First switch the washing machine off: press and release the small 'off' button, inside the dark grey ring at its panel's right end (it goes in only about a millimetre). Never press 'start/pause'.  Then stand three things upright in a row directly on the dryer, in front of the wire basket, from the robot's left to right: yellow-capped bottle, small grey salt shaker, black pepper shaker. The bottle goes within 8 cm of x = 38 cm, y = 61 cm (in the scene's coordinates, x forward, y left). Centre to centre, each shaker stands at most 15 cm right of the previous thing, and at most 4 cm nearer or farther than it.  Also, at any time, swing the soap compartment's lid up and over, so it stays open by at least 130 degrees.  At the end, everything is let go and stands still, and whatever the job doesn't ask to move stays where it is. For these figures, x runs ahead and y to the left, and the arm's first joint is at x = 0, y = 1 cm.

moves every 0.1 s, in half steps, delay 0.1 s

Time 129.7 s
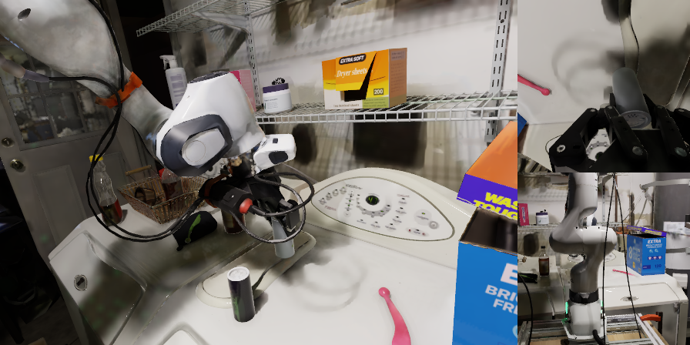C518 R504580391527594521438500578042e409454326

R426504558500484500490
R424502557500484500490
R421502555500484500490
R421502552500484500490
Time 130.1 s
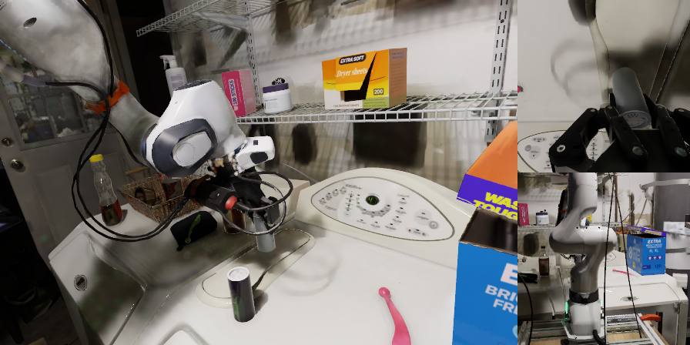C518 R493582402525594523431500573042e407454328

R417500549502484501490
R416498545502484501490
R415496543500484500490
R412492540501484498490
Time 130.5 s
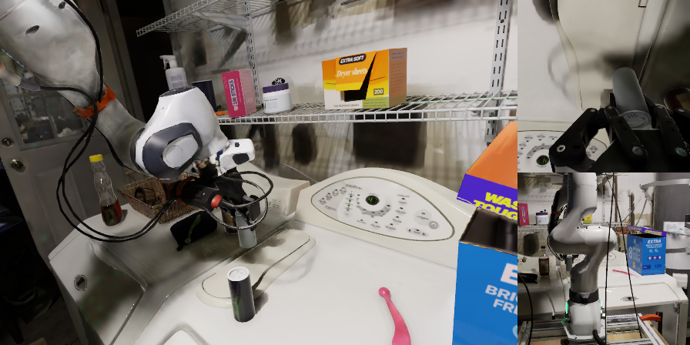C518 R482584411522594525425500566042e405454329

R407490536501484498490
R407488531500484500490
R405486527500486500490
R406484522500486500490
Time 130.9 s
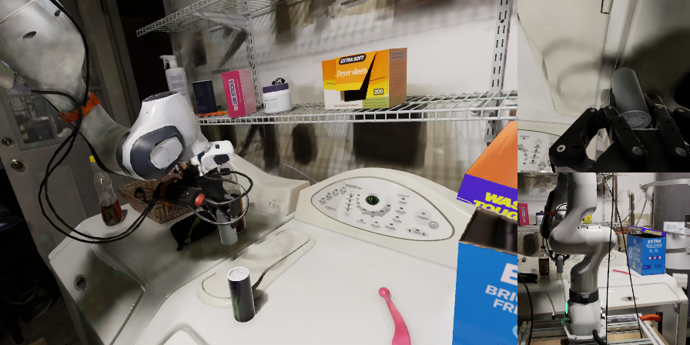C518 R469585419520594527419500559042e403454331

R405484519501486498490
R404484518501484498490
R405484517500484497490
R406482515498484499490
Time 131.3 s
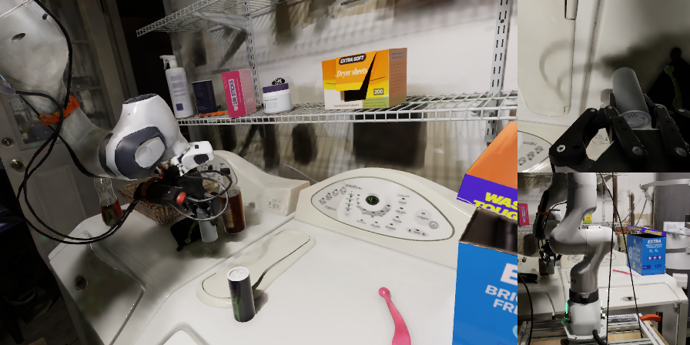C518 R455585425517594529415499552042e399453330

R406482515498486499490
R406482515500486500490
R406482515500486500490
R408482516500486497490
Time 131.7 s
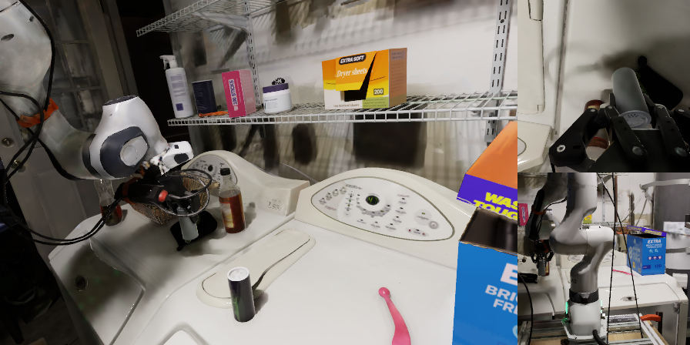C518 R443584429515594530411499545042e396452330

R408482519500486497490
R411482519500486497490
R413482520498486499490
R415482524498486499490
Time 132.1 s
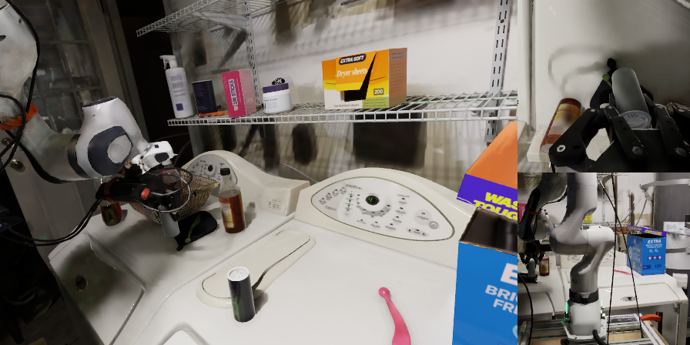C518 R427584435512594532407499537042e393452330

R416480525498486499490
R418478532498486499490
R420476536498486499490
R423478539497486498490
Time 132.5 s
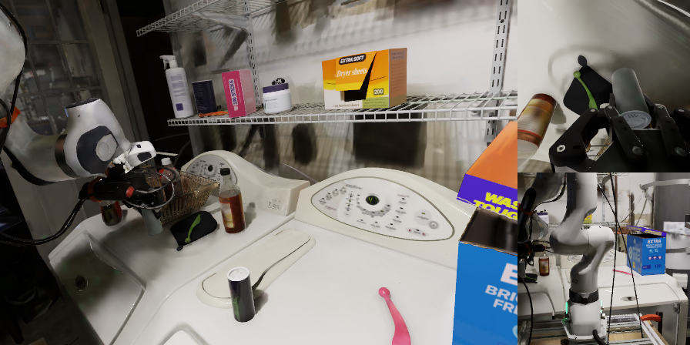C518 R413583440509594534404499529042e391452331

R425480543496484499490
R424482547496484499490
R426484551494484501490
R427484557493484499490
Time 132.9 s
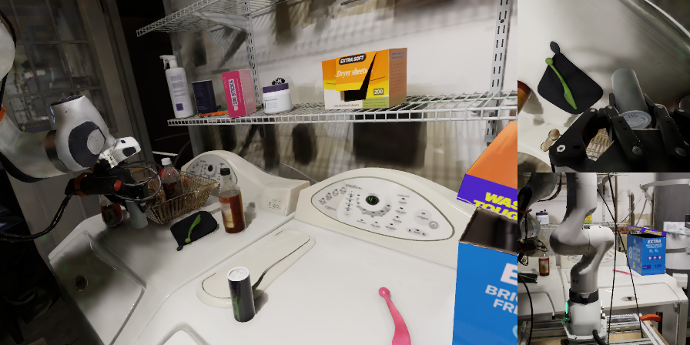C518 R400579446507593536402499520042e389452332

R429484561493484499490
R430484562493486499490
R431486565494486501490
R431488565494486501490
